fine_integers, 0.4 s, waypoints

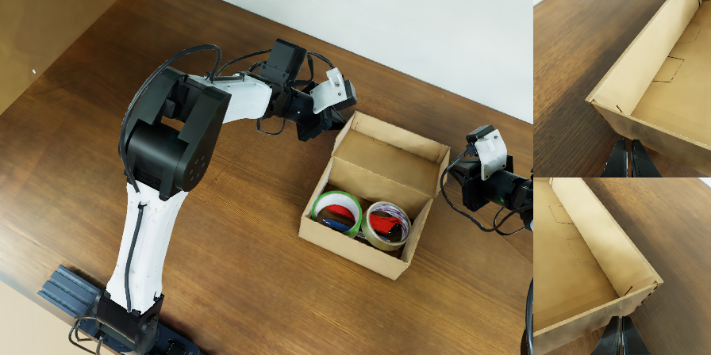R 536 -91 64, 38 73 -57, 88 -48 -2, 3. L 524 137 62, 45 -68 -58, -82 -56 3, 5. Camera 1 10 811, 41 23 -88, 49 -87 0
53580,-9063,6442,-20860,-12234,-10695,321,52426,13712,6203,21762,-11251,11013,465

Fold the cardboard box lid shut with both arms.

53264,-8444,6936,-20592,-12354,-10726,308,52321,13224,6964,21389,-11386,11069,376
